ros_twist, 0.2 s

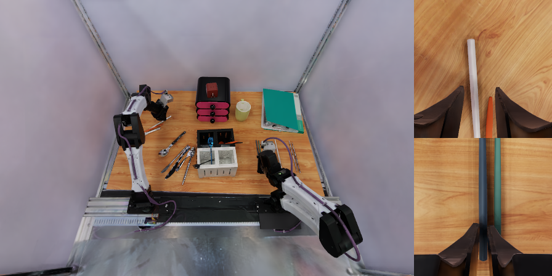R 207 -258 25, 72 0 -69, 0 -100 0, 7. L 516 289 42, 32 -48 -82, -82 -57 2, 30. Camera -183 6 943, 52 2 -86, 0 -100 -2

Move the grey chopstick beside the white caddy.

right_twist: {linear: {x: 0.000, y: 0.000, z: 0.000}, angular: {x: 0.00, y: 0.00, z: 0.00}}
right_gripper: {position: 0.000}
left_twist: {linear: {x: 0.020, y: -0.005, z: -0.009}, angular: {x: 0.00, y: 0.01, z: 0.00}}
left_gripper: {position: 0.030}
